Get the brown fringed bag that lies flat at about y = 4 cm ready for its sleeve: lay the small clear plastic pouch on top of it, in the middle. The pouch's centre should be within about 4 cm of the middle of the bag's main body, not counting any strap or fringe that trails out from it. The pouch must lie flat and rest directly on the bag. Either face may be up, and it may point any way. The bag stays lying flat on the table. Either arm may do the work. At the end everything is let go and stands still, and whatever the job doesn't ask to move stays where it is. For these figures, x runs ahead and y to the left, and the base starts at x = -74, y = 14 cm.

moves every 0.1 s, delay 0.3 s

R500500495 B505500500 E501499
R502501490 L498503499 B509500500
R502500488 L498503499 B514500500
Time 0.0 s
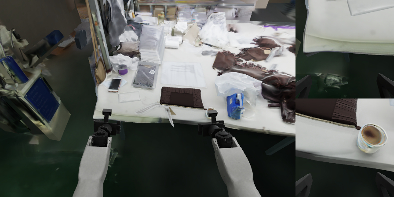C549 R587682366505560580599488503089e581652214 L446681366493561579599512500089e455653214 E500549

R502504485 L498502499 B517500500
R502503485 L498501499 B518500500
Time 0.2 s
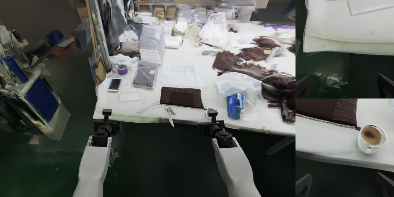C549 R587681366505560580599488503089e581652214 L446681366493561579599512500089e455653215 E500549

R502501486 B519500500
R502501486 B519500500
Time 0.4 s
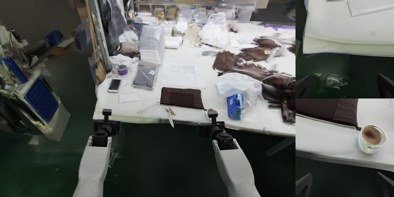C549 R586682364505560580599488504089e581652212 L446681367493561579599512500089e455653216 E500549

R503502486 B519500500
R503502486 B519500500
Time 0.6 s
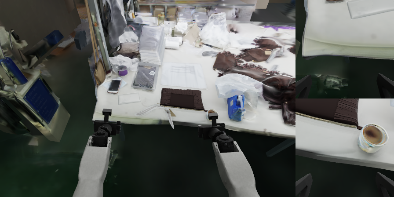C548 R583684359503560580599488505089e581655207 L444683363492561579599512501089e454655211 E500549

R504502486 B519500500
R503502486 B519500500
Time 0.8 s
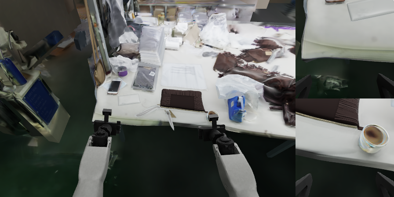C548 R583685361504560580599488504089e578655209 L444683370493561579599512499089e452655218 E500549

R504502486 B519500500
R503502485 B519500500
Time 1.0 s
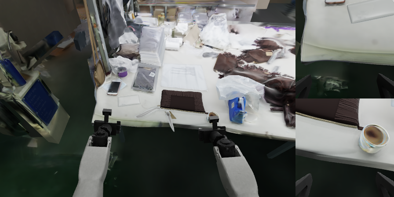C549 R589685352505560580599488504089e584655200 L450683363493561579599512499089e458655212 E500549

R503501485 B519500500
R503502486 B519500500
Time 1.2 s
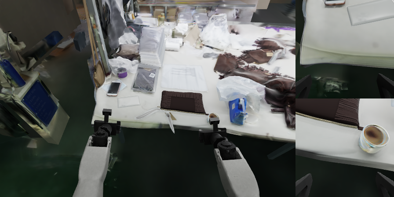C548 R584681354504560580599488504089e581650202 L445679367493561579599512500089e455651215 E500549

R504502491 B514500500
R504502496 B509500500
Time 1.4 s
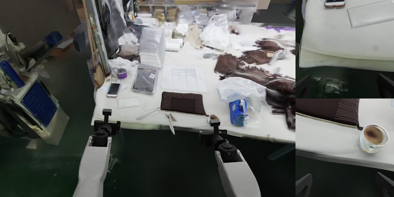C549 R584682351504560580599488504089e580651199 L445680366493561579599512499089e454652214 E500549

R503501498
R503500499
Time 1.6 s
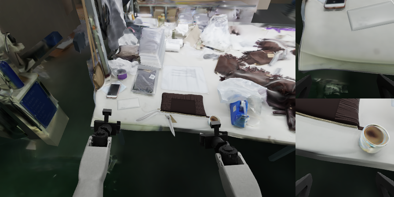C549 R583684351505560580599488504089e578653199 L444682369493561579599512499089e452654217 E500549

R503500499
R503501499
